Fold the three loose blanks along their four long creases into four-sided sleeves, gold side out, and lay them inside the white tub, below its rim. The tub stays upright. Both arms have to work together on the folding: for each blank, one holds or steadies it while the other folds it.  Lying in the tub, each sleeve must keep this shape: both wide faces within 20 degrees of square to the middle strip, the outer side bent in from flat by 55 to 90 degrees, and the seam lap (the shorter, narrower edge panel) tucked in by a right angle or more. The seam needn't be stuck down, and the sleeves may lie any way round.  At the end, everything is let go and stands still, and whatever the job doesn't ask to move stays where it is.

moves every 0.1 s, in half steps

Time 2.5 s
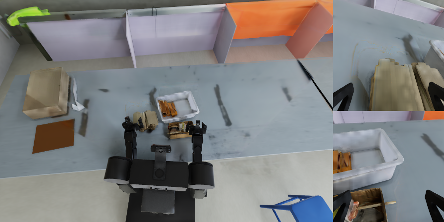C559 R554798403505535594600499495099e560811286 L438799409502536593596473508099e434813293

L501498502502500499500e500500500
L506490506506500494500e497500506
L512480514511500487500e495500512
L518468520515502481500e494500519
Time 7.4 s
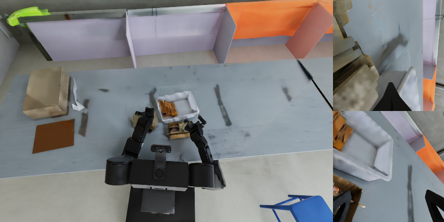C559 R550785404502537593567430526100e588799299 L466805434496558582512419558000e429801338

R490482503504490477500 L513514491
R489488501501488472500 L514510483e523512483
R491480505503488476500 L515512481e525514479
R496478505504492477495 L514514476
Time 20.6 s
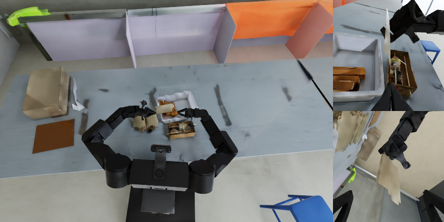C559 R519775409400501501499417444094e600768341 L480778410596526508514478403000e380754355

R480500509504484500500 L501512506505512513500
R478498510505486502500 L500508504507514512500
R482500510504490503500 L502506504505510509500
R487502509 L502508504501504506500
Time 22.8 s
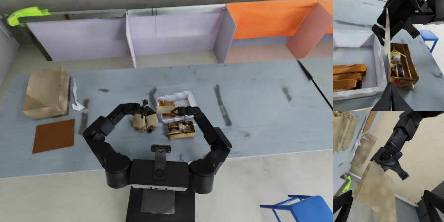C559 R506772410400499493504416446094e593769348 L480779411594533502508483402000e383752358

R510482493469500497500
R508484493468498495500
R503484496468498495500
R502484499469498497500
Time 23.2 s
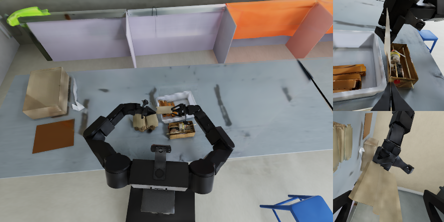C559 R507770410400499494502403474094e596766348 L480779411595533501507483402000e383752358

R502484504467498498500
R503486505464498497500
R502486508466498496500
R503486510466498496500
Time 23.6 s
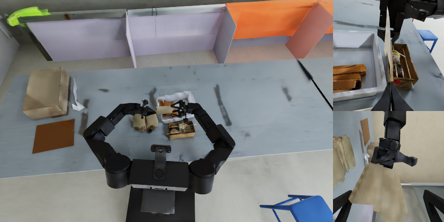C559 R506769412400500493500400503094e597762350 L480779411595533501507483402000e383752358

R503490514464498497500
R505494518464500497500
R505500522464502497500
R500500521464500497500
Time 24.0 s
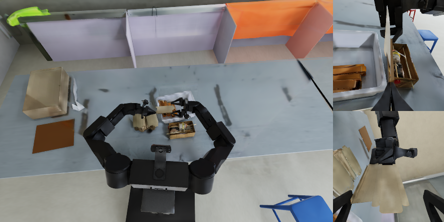C559 R507768415400500492498405530094e596759353 L480779411594533501507483402000e383752358

R498502522463500495500
R498504522461502496500
R500506521461502496500
R500508521462500498500
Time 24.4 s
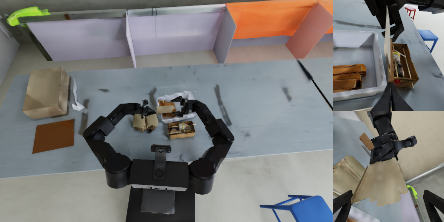C559 R507769418400500492496416553094e594757356 L480779411594533501507483402000e383752358

R498506522467500498500
R499504523469502497500
R500502516483502498500
R501498511
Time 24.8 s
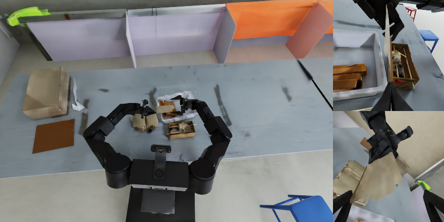C559 R506771421400500492494429570094e591754359 L480779411594533502508483402000e383752358

R502504495511502499500
R503506485521502500500
R507524471521500500486
R511544462516498500486
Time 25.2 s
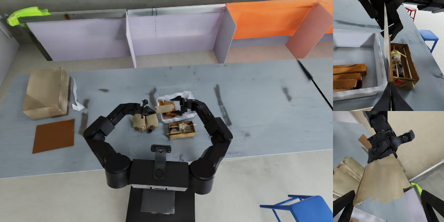C559 R506771419400499493496420560083e592756357 L480779411594533502508482402000e383752358

R511550466521500500478
R511544474527500499487
R509530475532500501482
R508520477535500501490
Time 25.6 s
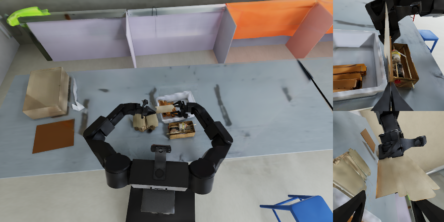C559 R506776416400499493497409541057e593761354 L480779411594533501508483402000e383752358

R508520477535500501495
R509520479535502501500
R509520484535502501500
R509520484535500501500
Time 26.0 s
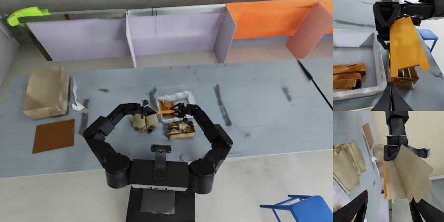C559 R506778414400499492499401514054e594764351 L480779411594533501507483402000e383752358

R508504486532500501490
R504488486528502501490
R503488489516502500486
R506498485504500500492
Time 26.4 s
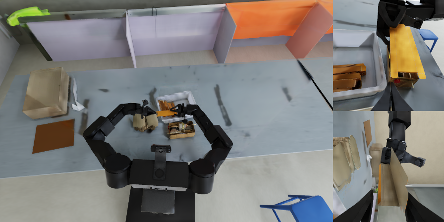C559 R505776413400499492501400499037e594765350 L480779411594533501507483402000e383752358

R511510492
R512510493
R511510494
R511510494
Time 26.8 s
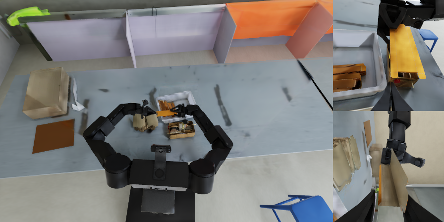C559 R506776412400500492501400499035e594766350 L480779411594533501507483402000e383752358

R509508495499502498490
R504502498500500500490
R502502499500500500494
R502506499
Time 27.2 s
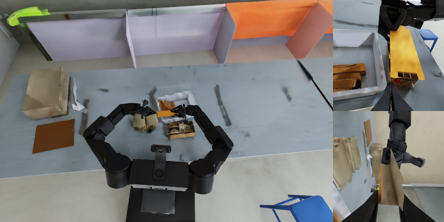C559 R506776412400500492501400499026e595766349 L480779411594533501507483402000e383752358

R502506499
R502504499
hold
hold
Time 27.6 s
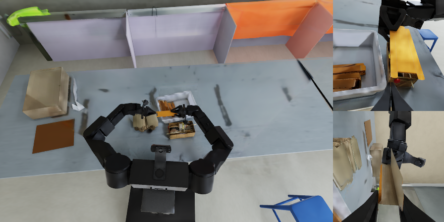C559 R507777412400500492501400499026e595766349 L480779411594533501507482402000e383752358

R500500500500500500521
R501500502500500500521
R501500502500500500513
hold
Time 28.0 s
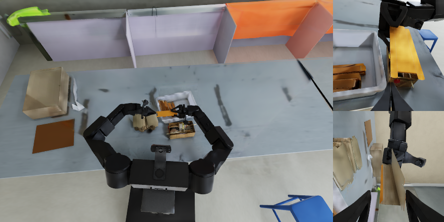C559 R507777412400500493500400499046e596766348 L480779411594533501507482402000e383752358

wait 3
R522498502500512500500
R541498505500524500500
R541498496500516500500
R521498489498520501500
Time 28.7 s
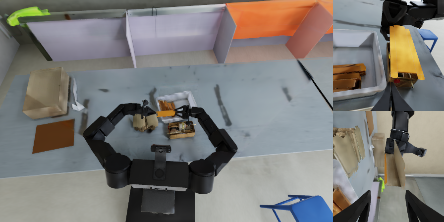C559 R514778414400501507499400499046e601766343 L480779411594533501507482402000e383752358

R503490489499528503500
R500490470502528504500
R504494475501532502500
R499492473501532502500
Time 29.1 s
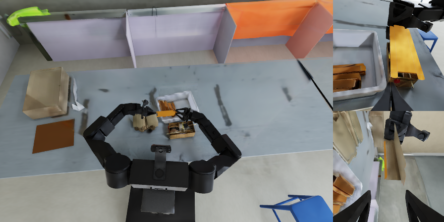C559 R516778413406501533499400500046e606768334 L480779411594533501507482402000e383752358

R493488470501530502500
R494488469501530502500
R496488472501532502500
R496488475501530502500
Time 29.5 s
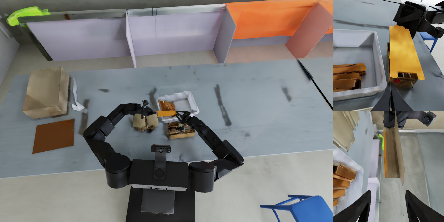C559 R517778411416501554499400501046e608771327 L480779411594533501507482402000e383752358

R493486474501526502500
R490484482502516504500
R487484489502506504500
R488486502
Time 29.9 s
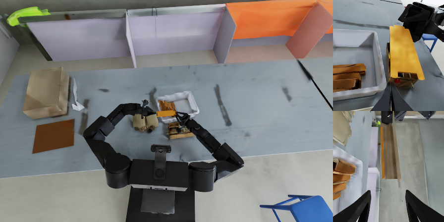C559 R516777408425501566500400501046e608773324 L480779411594533501507482402000e383752358

R484484504
R484482504
R485484501
R488484502
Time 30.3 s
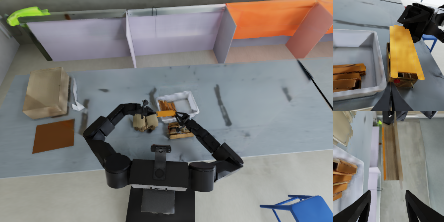C559 R515778409425502566500400502046e608774324 L480779411594533501507482402000e383752358

R489484501
R489484501
R489484501
R492484502
R494488501
R498494501
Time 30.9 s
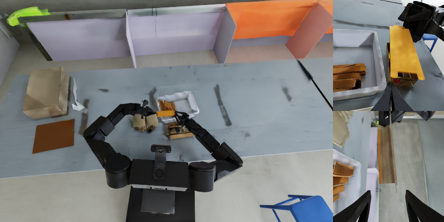C559 R514776409424500565501400501046e607774325 L480779411594533501507482402000e383752358

hold
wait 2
R497494504502500499491
R492488507502500499491
R490486507500500500490
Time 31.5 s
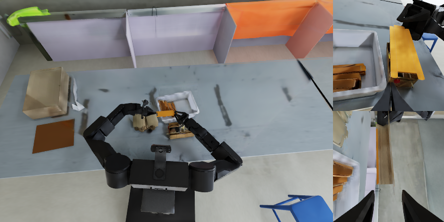C559 R513775410424501566500400501035e607774326 L480779411594533501507482402000e383752358

R489486506
R495492503
R496496502
hold
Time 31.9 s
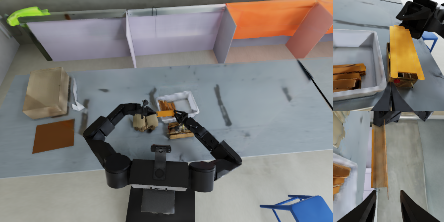C559 R512773410424500565500400500032e606774327 L480779411594533501507482402000e383752358

hold
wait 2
R500500500500500500469
R502502499500500500469
R502502499500500500483
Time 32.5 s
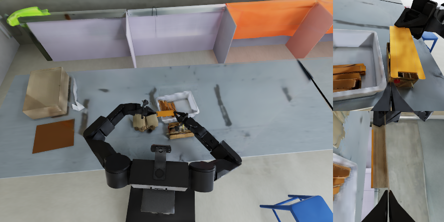C559 R512773410424500565500400500001e606774327 L480779411594533501507482402000e383752358

hold
hold
hold
L500500500500500500525
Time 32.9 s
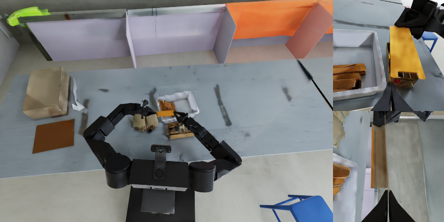C559 R512773410424500565500400500001e606774327 L480779411594533501507482402003e383752358

L500500500500500500525
L500500500500500500519
hold
hold
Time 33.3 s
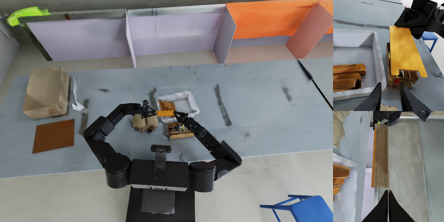C559 R512773410424500565500400500001e606774327 L480779411594533501507482402025e383752358

hold
hold
L491488500500500500513
L481478499500500500513
L482454501502498499508
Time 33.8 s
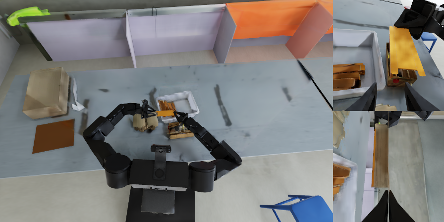C559 R512773410424500565500400500001e606774327 L479778410594533501508481402037e382751358

L485438501
L495448498
L513466491
L524478489501500497500
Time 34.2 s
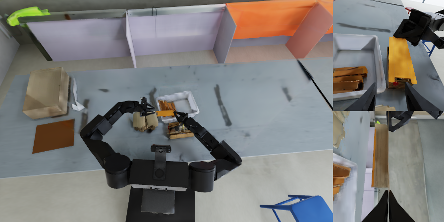C559 R512773410424500565500400500001e606774327 L478771411594533503509482402038e380748358

L527474483
L526480486
L526486486
L527488487
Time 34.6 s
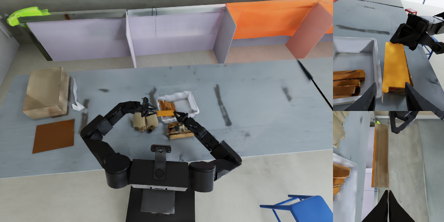C559 R512773410424500565500400500001e606774327 L482769409595533503509482402038e380748358

L527490487
L522498490
L518504490
L516512491
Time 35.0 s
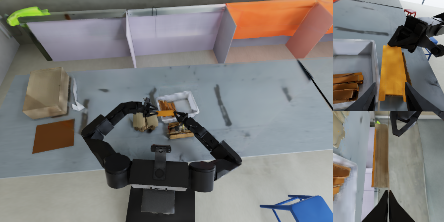C559 R512773410424500565500400500001e606774327 L484768408595532503509483402038e381748359

L512508493
L511508492
L507506492
L507506492
L507506492
L507506492
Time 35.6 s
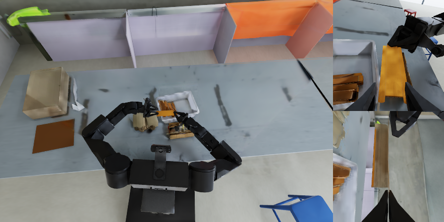C559 R512773410424500565500400500001e606774327 L485769408595532503508483402038e382749359

L508506493
L506502494
hold
hold
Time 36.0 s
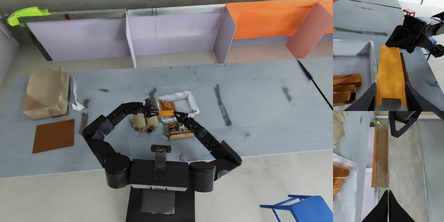C559 R512773410424500565500400500001e606774327 L486769407595532502507483402038e382749359

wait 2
L502506499497500504500
L503510496494500510500
L503512494495502507500
L505510493
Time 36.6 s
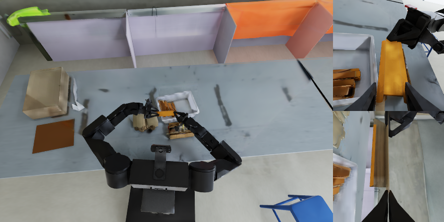C559 R512773410424500565500400500001e606774327 L485772407593536502509480402038e382749359

L504512495
L504516495
L504518495
L503522494
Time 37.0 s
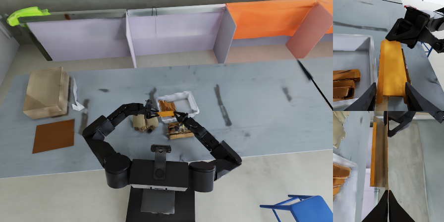C559 R512773410424500565500400500001e606774327 L486773406594535502508482402038e382750359

L503524494
L504528495
L503522496
L502518499
